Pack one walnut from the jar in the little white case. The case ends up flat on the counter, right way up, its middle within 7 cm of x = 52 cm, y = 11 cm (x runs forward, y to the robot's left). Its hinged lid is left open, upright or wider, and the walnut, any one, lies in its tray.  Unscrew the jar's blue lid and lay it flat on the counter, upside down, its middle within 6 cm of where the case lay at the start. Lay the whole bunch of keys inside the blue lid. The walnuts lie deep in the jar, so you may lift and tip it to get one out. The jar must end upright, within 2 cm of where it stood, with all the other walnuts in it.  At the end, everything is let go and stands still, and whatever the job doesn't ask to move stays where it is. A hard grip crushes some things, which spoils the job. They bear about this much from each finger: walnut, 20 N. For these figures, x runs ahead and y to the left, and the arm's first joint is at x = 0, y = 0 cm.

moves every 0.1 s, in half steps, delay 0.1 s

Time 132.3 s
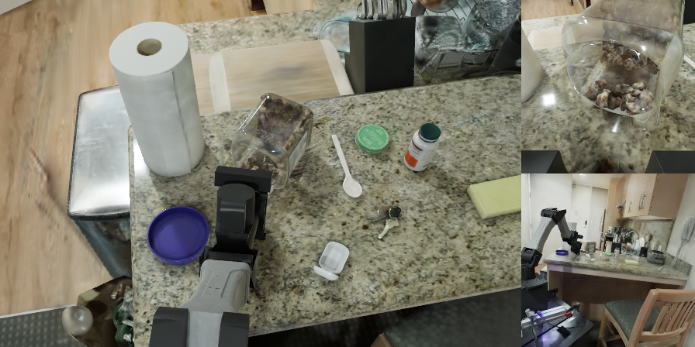C556 R493702365511551585599500487023

R501500498500500500495
R501500498500500500495
R501500498500500500495
R501500498498500499495
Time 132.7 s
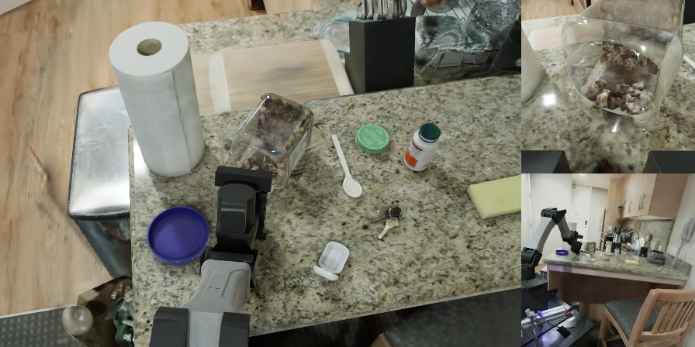C556 R493702365511551585599500487022

R499500497498500499507
hold
hold
hold
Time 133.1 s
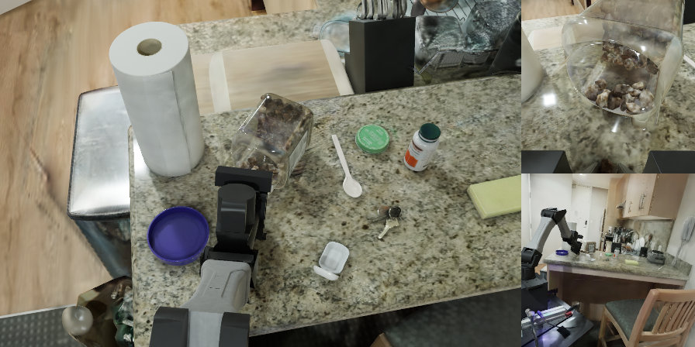C556 R493702365511551585599500487022

R498492492497500501500
R496484486495500502500
R496462475490506501500
R497440464487512502500
R494422449482532504500
R491404445481550506500
R485402444479560505500
